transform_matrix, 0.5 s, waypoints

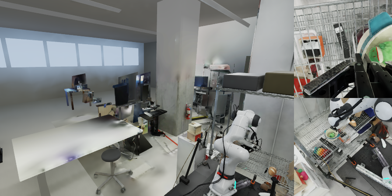R 624 61 78, -2 6 -100, 4 100 5, 4. Camera -1171 -425 1085, 59 77 -24, 79 -61 0
matrix: -0.999 0.041 -0.020 0.624 0.040 0.998 0.055 0.061 0.022 0.054 -0.998 0.078; gripper: 0.004

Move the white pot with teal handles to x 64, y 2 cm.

matrix: -0.987 0.160 0.009 0.617 0.160 0.986 0.052 -0.049 0.000 0.053 -0.999 0.049; gripper: 0.000
